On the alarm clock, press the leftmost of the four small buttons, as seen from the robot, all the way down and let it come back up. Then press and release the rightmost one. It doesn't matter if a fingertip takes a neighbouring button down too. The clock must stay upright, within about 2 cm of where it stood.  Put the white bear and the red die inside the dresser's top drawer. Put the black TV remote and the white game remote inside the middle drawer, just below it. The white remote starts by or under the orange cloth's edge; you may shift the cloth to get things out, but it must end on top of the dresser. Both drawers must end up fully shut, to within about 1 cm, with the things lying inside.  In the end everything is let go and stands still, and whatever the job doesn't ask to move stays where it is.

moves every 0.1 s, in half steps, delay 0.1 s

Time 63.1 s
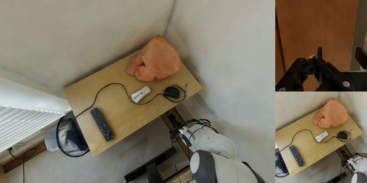C574 R565762275456550575475413543064e572613210

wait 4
R499506504
R496510511
R492510518
R489512525
R487516534
R488522537
R490530537
R490536537
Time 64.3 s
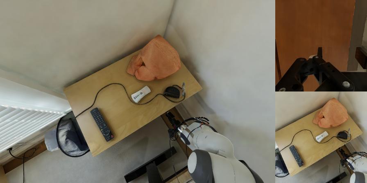C574 R562762278455550574473413542064e570614210

R490540537
R490542539498506502500
R496542529501506504500
R504542518498506502500
R519536494496506501500
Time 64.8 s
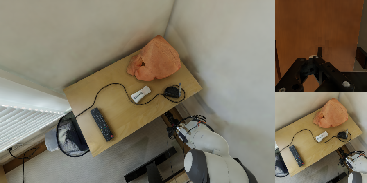C574 R560765280454550573473413542064e569617210

R531532473494506499500
R542530456491506498500
R550530438489506496500
R564528419482506492500
R573528402475506487500
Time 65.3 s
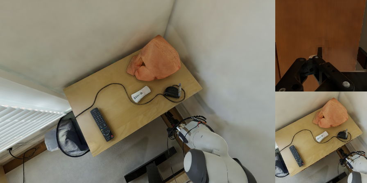C574 R561766278454550573473413542064e569617210

R581526390468506482500
R583524384462506477500
R574526398465506479500
R565526412469506480500
R541512452469504480500
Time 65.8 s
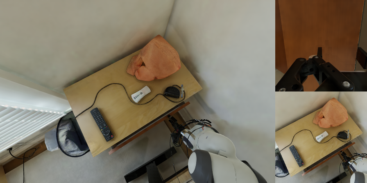C574 R569765265458562567468421553064e569610211

R520496488467504479500
R497500523462504477500
R480504549462504477500
R477522546467504481500
R484538530472504484500
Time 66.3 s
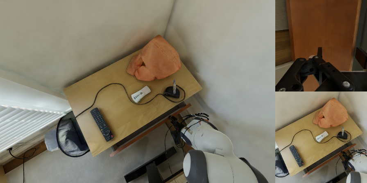C574 R571764265467578554459437566064e562603214

R513540485474504485500
R544536449474506485500
R564528427474506485500
R568520416475506487500
R567514406474504485500
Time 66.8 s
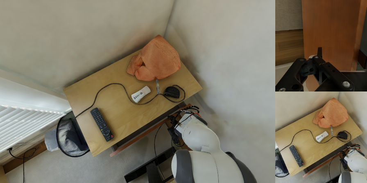C574 R571766262474587542454451574064e554603215

R576512389469506482500
R580510380465506479500
R582508378460506476500
R579506383458504474500
R569504395460504474500
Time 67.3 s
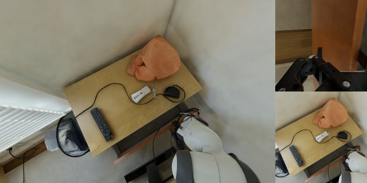C574 R581766247482595527450467581064e553600215

R555504414467504479500
R542502429471504480500
R535500443474504483500
R530500450476504485500
R525500456478504484500
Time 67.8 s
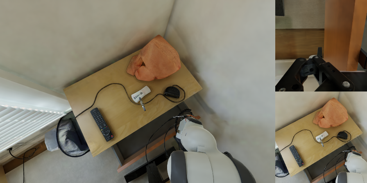C574 R589765235493599509448489585064e549599216

R524502460481504486500
R523502462483504487500
R521504465485504489500
R523504464485504489500
R523504462485504489500
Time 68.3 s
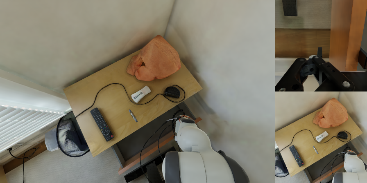C574 R591764231498600500448499585064e546599216

R521506467487502488500
R520508471490502490500
R517510476492502492500
R516512478494502493500
R514512481497502495500
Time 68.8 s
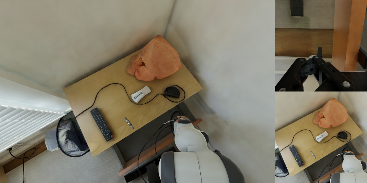C574 R592763229501600496448504585064e543599216

R514512481497502495500
R513512483497502495500
R511512485
R507512492
R503510497
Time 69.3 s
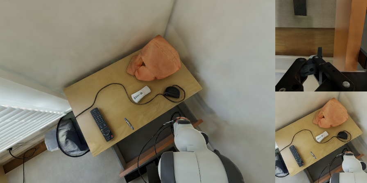C574 R594763226503600494449507586064e543600216

R500508502
R497506507
R498504509
R498504509
R490466519503500503500
R484428528
R465392557506500507500
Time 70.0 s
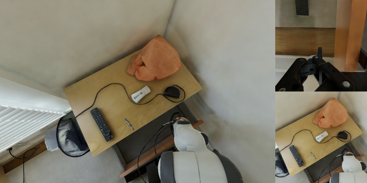C574 R595763225504600493449508586064e542600216

R444360582509502512500
R440380570509502514500
R421372560508498517500
R409368544506494519500
R392358519504482518500
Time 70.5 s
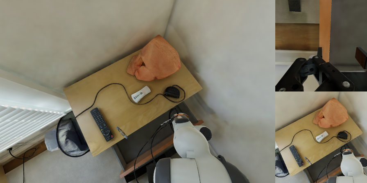C574 R590747237503600497448504585064e537586214

R410386507503486514500
R397380490501480514500
R389376477501474512500
R377364469501468512500
R400388475503476512500
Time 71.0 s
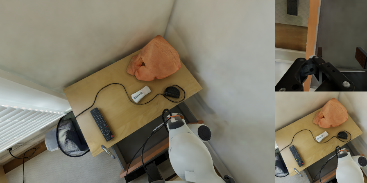C574 R576730239501600497437503578064e529569207

R396380472503474512500
R395374470503472512500
R386362467502466510500
R404388474502476510500
R393384470503476512500
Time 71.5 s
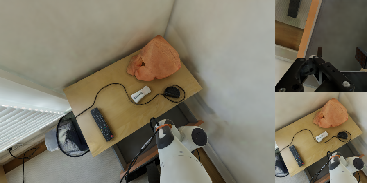C574 R560712236500600496423502564064e521551194

R390378465503472512500
R381366462503468514500
R401394466503478514500
R389390461502476518500
R388386455500472518500
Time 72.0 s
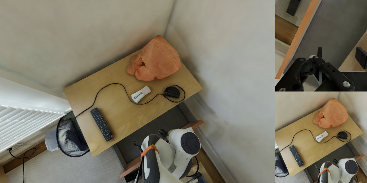C574 R545695233502600497413503549064e521536175

R372376458499468516500
R390402463500478518500
R377402463498476521500
R387414471498476519500
R392420483498474517500
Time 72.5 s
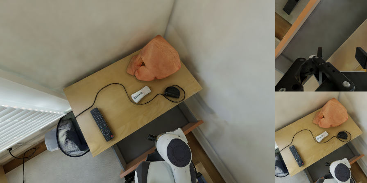C574 R528679230500600498405501532064e534526158

R394430490499472513516
R397440498498468509516
R399448508499464504513
R399456516498462502500
R403464523498460500500
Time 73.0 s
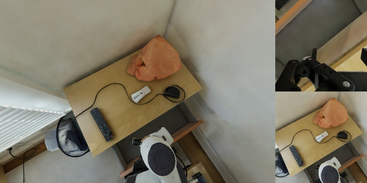C574 R509670229496600498401496514080e540524151

R404472529498460500500
R408482536498460498500
R406490539498460498500
R405496541498460498500
R403500544498462498500
